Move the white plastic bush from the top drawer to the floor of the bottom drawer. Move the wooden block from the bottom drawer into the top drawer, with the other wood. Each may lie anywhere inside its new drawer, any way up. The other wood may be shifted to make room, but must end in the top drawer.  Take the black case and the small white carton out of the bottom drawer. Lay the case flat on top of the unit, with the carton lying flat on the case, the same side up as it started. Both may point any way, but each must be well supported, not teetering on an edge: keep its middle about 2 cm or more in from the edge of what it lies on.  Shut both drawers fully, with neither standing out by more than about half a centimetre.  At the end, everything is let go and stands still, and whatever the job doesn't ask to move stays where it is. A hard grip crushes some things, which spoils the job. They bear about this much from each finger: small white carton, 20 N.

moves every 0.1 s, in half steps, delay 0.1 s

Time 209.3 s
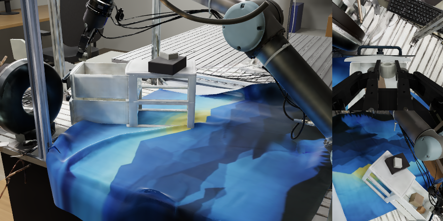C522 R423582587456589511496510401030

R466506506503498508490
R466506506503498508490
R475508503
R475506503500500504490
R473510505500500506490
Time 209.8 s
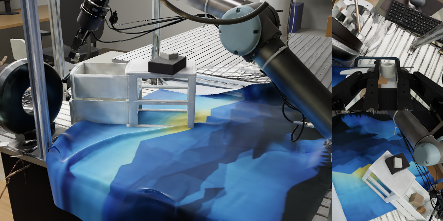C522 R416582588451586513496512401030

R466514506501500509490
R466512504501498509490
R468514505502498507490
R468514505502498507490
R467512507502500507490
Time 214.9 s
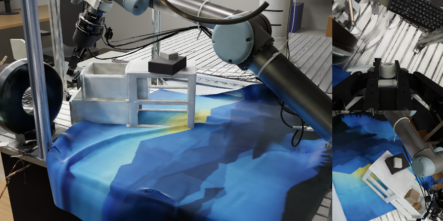C522 R416598587459590512498513401030

R523496496498502493490
R523502496498500493490
R527498497498500493490
R534502496497500490490
R536498496497502490490
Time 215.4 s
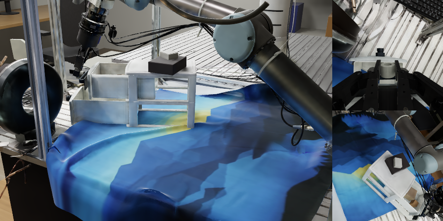C522 R422599586464593511498511401030

R533496498499502491490
R534498496499502491490
R529496496498502493490
R532496495497502492490
R531498497497502492490
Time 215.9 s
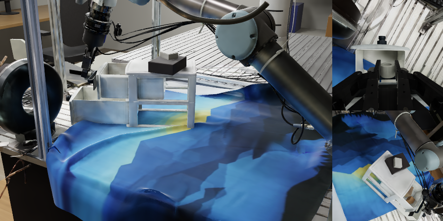C522 R429600584471595509498509400030

R535496498497500490490
R533494498499500491490
R534496496499500491490
R534502496497502490490
R529496496497502492490
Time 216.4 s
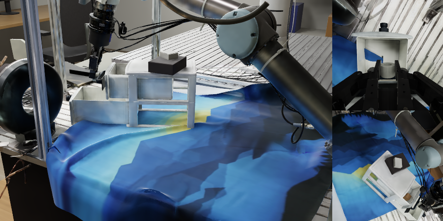C522 R436600583479597508498507400029

R529496498496502494490
R529502498498500493490
R529500496498500493490
R525496497498500493490
R523494496
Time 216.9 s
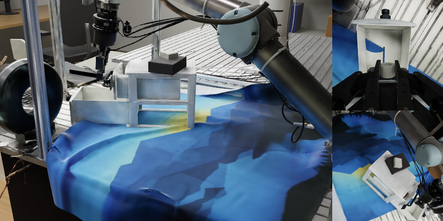C522 R443601582484599505498505400029

R520496499498502495490
R520500499
R515496499500502496490
R518500498
R510494502
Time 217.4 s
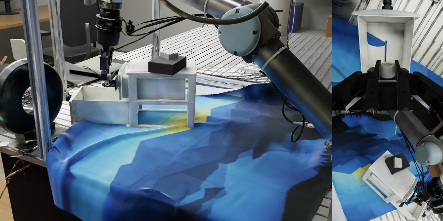C522 R447601581488599504497504400029

R509498499499500497490
R508496501
R513498501
R512500502499500497490
R510494502
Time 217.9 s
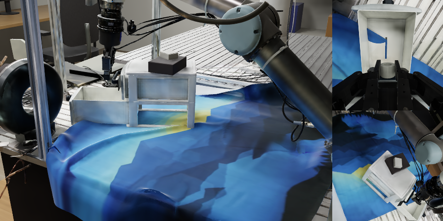C522 R449601581489599504498503400029

R508496501
R508502501
R506494502501500498490
R506494502
R506496502
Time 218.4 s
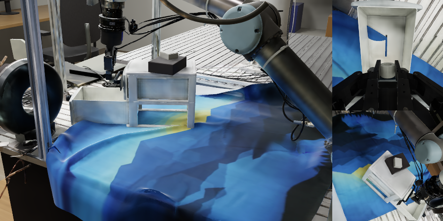C522 R450600581491600504498503400029

R507502498
R506496500501500498490
R506494500
R506496502
R505500498
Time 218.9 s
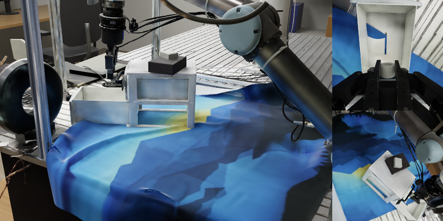C522 R452601581492600503498503400029

R504494500501500498490
R506494500
R504498501
hold
R500496500
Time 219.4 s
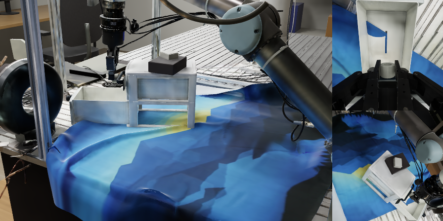C522 R452601581493600504498504400029

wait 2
R489502500499502504490
R478506502497502507490
R467510502494502511490
R469512503495502509490
R478512502496502505490
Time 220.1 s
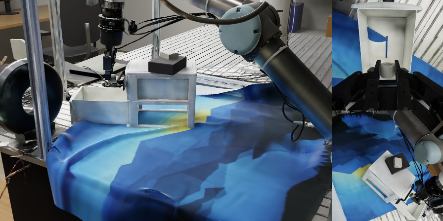C522 R448602581488599501497501400029

R489518502
R493526502
R496534500499500497490
R494528500
R496532499500500496490
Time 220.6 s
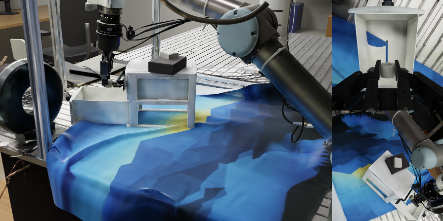C522 R446607581488599500496500400029

R496534499
R494534500500502496490
R496528500
R496524500
R501528498500500496490
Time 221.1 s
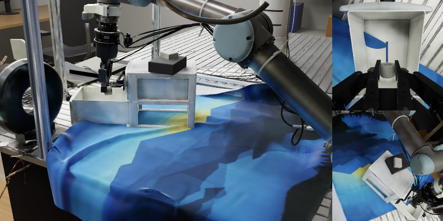C522 R445614581491600500495500400029

R498530499
R498532499500500494490
R500536500
R498532499500500496490
R501526498
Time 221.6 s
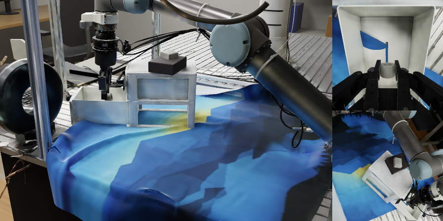C522 R445621581495600500495500400029

R498520499499500497490
R501524498500500496490
R497520501
R498522499
R498518499
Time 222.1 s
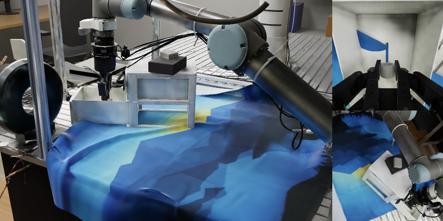C522 R445625581497600500495500400029

R501518498499500497490
R501512498
R498508499
R498512499
R498510499
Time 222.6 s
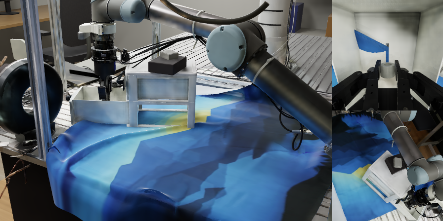C522 R445628581498600500495499400029

R500512500501500498490
R500510500
R497506501
R500510500
R500510500
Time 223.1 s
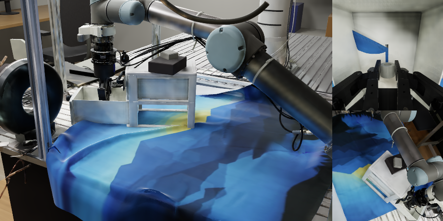C522 R445630581499600500495500400029

R501510498
R498504499
R498502499
R498502499
R500506500501500498490
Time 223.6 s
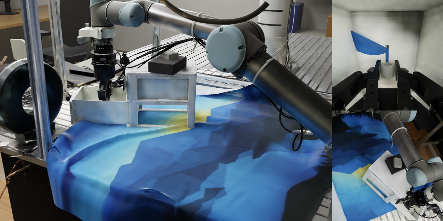C522 R445632581499600500495500400029

R500504500
R498504499
R499508497
R498508499
R500506500
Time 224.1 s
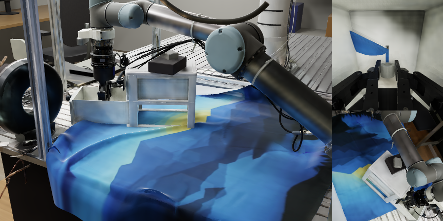C522 R445633581500600500495500400029

R500506500
hold
hold
hold
R500500500500500500515
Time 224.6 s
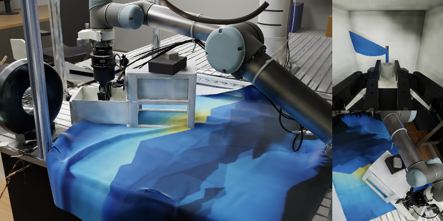C522 R445633581500600500495500400029

R500500500500500500515
R500500500500500500515
R500500500500500500509
R496472500500498504500
R491442501501498509500
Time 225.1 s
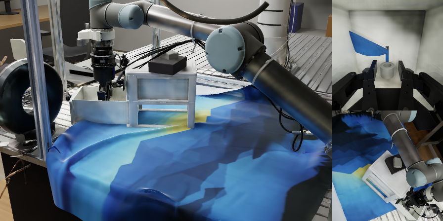C522 R445631581499600500496500400044

R486422503505484510488
R483424506512470509488
R480436507517460506488
R479444505518460505500
R483456506516460502500
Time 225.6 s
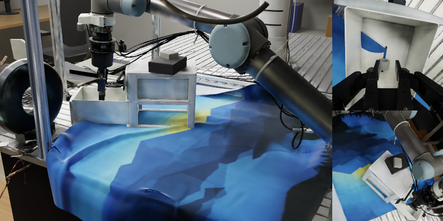C522 R441618582493599507517509402032

R483462506517458500500
R483470506518458498500
R483472506518460498500
R482476508517460496500
R484480509517460496500
